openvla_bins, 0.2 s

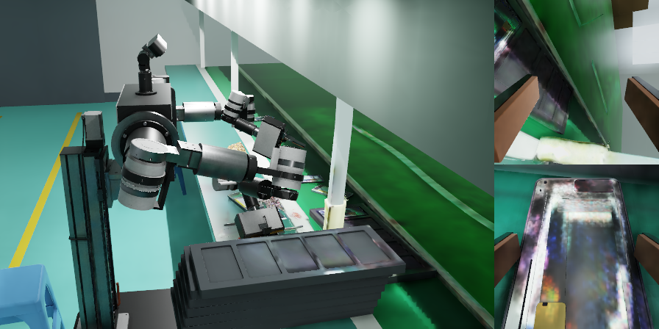R 78 295 1692, 31 83 -47, -92 14 -35, 74. L 189 -47 1960, 89 42 -18, 26 -78 -57, 55. Camera 878, 0 -94 -34

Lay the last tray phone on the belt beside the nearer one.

128 128 128 128 128 128 201 128 128 128 128 128 128 191
